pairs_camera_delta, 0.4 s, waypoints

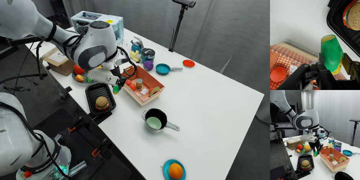R -99 -19 733, 6 59 80, -92 -29 28, 39. Camera 698, 0 -66 -75

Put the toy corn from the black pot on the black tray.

position x=-102 y=-15 z=+56 rotation rx=-3.0 ry=-0.8 rz=+1.7 grip=-39
